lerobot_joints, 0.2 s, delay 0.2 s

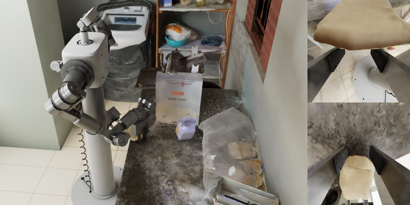R joints 132 -107 -139 -66 24 105 88, 297 18 25, -2 2 -100, -56 -83 0, 44. L joints -25 -103 119 -108 -7 0 47, 126 152 -30, 72 -39 -58, -48 -88 -1, 55. Camera 537 -1562 1411, -8 82 -56, 99 10 0
{"right_j1.pos": 131.8, "right_j2.pos": -106.8, "right_j3.pos": -139.3, "right_j4.pos": -66.0, "right_j5.pos": 24.0, "right_j6.pos": 104.9, "right_j7.pos": 87.9, "right_grip.pos": 47, "left_j1.pos": -24.8, "left_j2.pos": -102.7, "left_j3.pos": 119.0, "left_j4.pos": -108.4, "left_j5.pos": -6.6, "left_j6.pos": 0.3, "left_j7.pos": 47.5, "left_grip.pos": 58}

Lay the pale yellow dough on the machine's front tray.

{"right_j1.pos": 136.4, "right_j2.pos": -102.1, "right_j3.pos": -136.3, "right_j4.pos": -59.2, "right_j5.pos": 41.4, "right_j6.pos": 101.5, "right_j7.pos": 59.4, "right_grip.pos": 48, "left_j1.pos": -26.8, "left_j2.pos": -104.7, "left_j3.pos": 117.6, "left_j4.pos": -101.4, "left_j5.pos": -5.3, "left_j6.pos": -7.6, "left_j7.pos": 50.5, "left_grip.pos": 59}
